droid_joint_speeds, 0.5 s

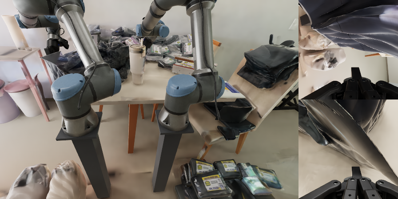R joints -78 -121 -92 -58 124 -93, 628 -72 100, -13 54 -83, 97 24 1, 0. L joints -55 -136 -63 -123 112 118, 468 506 112, -81 -10 -58, -59 13 80, 0. Camera -474 -13 497, 80 -13 -59, -12 -99 6

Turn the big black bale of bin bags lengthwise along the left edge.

[0.00, -0.03, 0.06, -0.03, 0.00, 0.01, 1.00, 0.01, 0.05, -0.08, 0.03, 0.01, 0.01, 1.00]
